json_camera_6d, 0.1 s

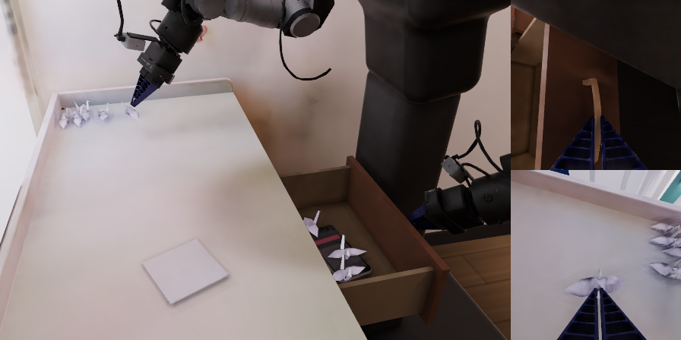R -285 -160 1059, -61 79 10, -54 -50 67, 5. L 304 112 922, -68 29 68, 72 47 51, 9. Camera 516, 0 -85 -53
{"right": {"position": [-0.285, -0.160, 1.059], "rotation": [-0.580, -0.357, -0.732, -0.543, -0.500, 0.674], "gripper": 0.005}, "left": {"position": [0.304, 0.112, 0.922], "rotation": [0.170, -0.833, 0.527, 0.716, 0.471, 0.515], "gripper": 0.009}}

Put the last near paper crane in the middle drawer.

{"right": {"position": [-0.215, -0.100, 0.977], "rotation": [-0.418, -0.256, -0.872, -0.769, -0.411, 0.489], "gripper": 0.003}, "left": {"position": [0.304, 0.112, 0.922], "rotation": [0.170, -0.833, 0.526, 0.717, 0.471, 0.514], "gripper": 0.000}}
